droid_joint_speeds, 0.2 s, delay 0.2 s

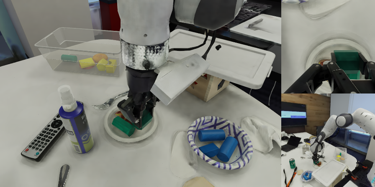R joints 18 58 -1 -92 2 150 99, 634 197 64, 0 0 -100, 99 10 0, 40. Camera 844 420 405, -51 -57 -65, -74 67 0

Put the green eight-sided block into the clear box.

[-0.17, -0.24, -0.04, -0.23, 0.09, -0.01, 0.03, 1.00]
